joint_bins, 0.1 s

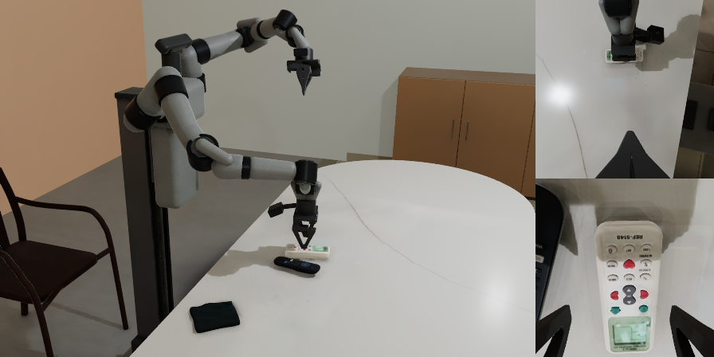R joints -43 23 -33 -68 -72 -83 -60, 482 -145 59, -2 3 -100, -20 98 3, 71. L joints -91 61 -51 -115 54 54 -60, 408 62 456, 16 -53 -83, -98 -20 -6, 0. Camera 918 -1652 822, -32 88 -34, 94 34 0

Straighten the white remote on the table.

127 126 128 130 125 126 129 205 128 128 128 128 128 128 128 0
